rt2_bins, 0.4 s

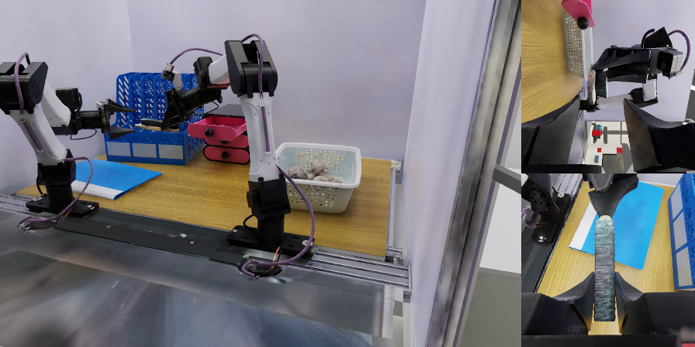R 254 112 205, -24 89 -38, 97 25 -4, 24. L 232 217 212, 59 -81 -2, 1 -1 100, 58. Camera -763 -522 493, 89 28 -36, 31 -95 0

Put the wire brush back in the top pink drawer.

0 161 96 162 117 131 114 255 146 130 109 172 120 166 104
